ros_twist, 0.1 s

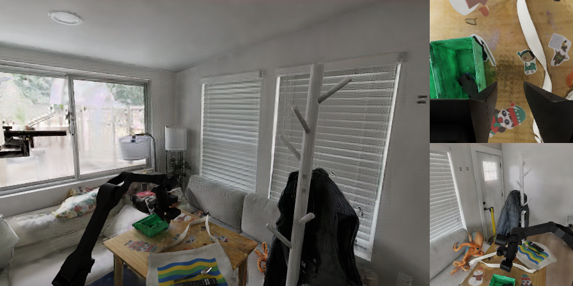R 443 137 92, 21 5 -98, 15 -99 -2, 36. Camera -108 -745 653, 70 70 -15, 71 -70 4

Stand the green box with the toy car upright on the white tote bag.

twist: {linear: {x: -0.063, y: 0.145, z: -0.008}, angular: {x: -0.09, y: 0.16, z: 0.19}}
gripper: {position: 0.036}
